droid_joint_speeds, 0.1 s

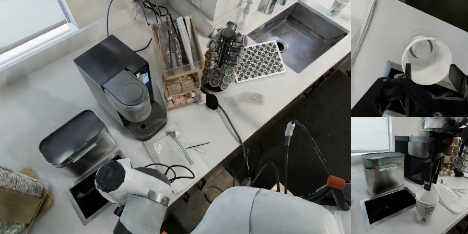R joints 8 -4 25 -127 2 124 11, 435 280 176, 0 0 -100, -34 94 0, 53. Camera 262 240 1015, 34 -30 -89, -65 -76 0

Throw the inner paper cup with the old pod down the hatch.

[0.02, 0.00, -0.03, 0.00, 0.00, 0.00, -0.01, 0.37]
